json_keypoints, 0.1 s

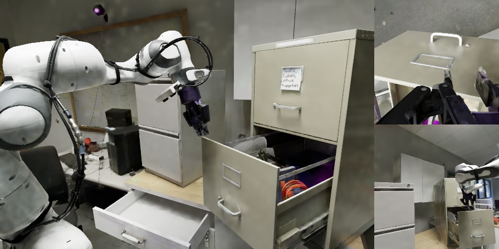R 429 -204 472, -1 -34 -94, 45 84 -31, 31. Camera -190 -546 674, 81 53 -23, 54 -84 -4
{"arm": {"points": [429.8, -162.9, 584.3, 417.3, -225.4, 479.5, 440.2, -182.5, 463.6]}}

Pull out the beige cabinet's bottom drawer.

{"arm": {"points": [472.1, -248.4, 628.7, 461.1, -293.3, 515.0, 487.6, -250.0, 506.9]}}
